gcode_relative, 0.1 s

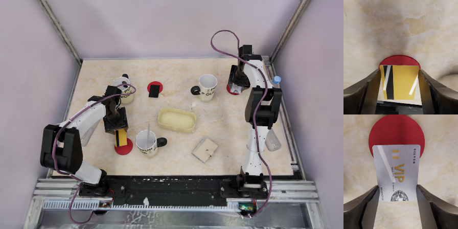R 501 -331 65, 32 -8 -94, -25 -97 0, 53. L 257 253 62, 16 4 -99, 23 -97 0, 53. Camera -150 -35 966, 48 4 -88, 2 -100 -4

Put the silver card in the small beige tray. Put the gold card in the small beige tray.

T1 G91 G1 X-4.5 Y3.1 Z2.7 A0.1 B0.5 C1.4 S41.6
T2 G91 G1 X2.0 Y-4.0 Z-0.4 A0.1 B0.4 C1.3 S42.5
